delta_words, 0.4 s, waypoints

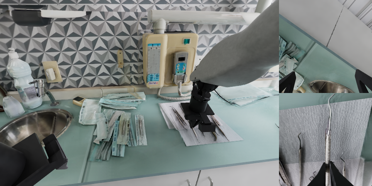R 209 367 438, 1 99 13, -100 2 0, 6. L -191 270 157, 5 93 36, -73 28 -62, 89. Base. Camera 394, 0 45 89, 100 1 0

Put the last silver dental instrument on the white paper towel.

R down 2 near 1 open 11 L right 0
